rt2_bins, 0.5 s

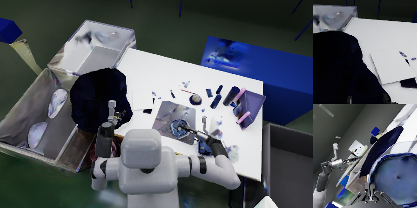R 346 -224 155, 47 88 8, 57 -23 -79, 2. L 468 229 174, 80 -10 -60, -13 -99 0, 70. Camera -143 -33 1335, 50 -2 -87, -4 -100 0

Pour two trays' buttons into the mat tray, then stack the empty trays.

0 123 119 126 145 118 128 255 128 128 128 128 128 128 0
